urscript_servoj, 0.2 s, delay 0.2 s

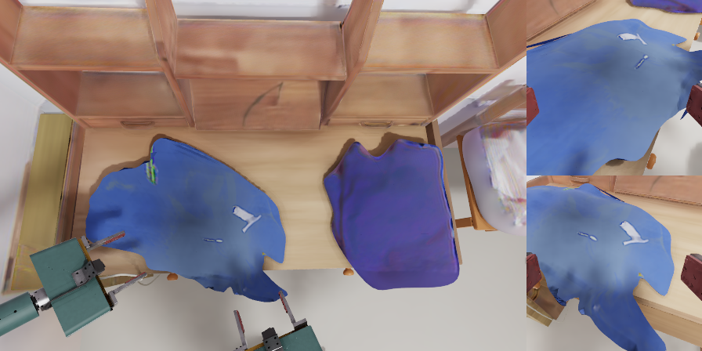R joints 133 -121 18 86 -55 -74 -132, 579 69 137, 85 28 -44, 32 -95 -1, 86. L joints -134 -28 114 -123 -89 36 39, 693 330 140, 42 -76 -50, -87 -48 0, 86. Base. Camera 685 79 788, 24 -5 -97, -6 -100 3
servoj([2.3290, -2.1178, 0.3166, 1.5047, -0.9591, -1.2870, -2.3027]) # right
rq_move(0) # right
servoj([-2.3322, -0.4847, 1.9825, -2.1409, -1.5556, 0.6311, 0.6754]) # left
rq_move(0) # left
set_base([0.000, 0.000, 0.0000])

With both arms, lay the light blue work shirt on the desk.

set_base([0.020, -0.003, 0.0066])
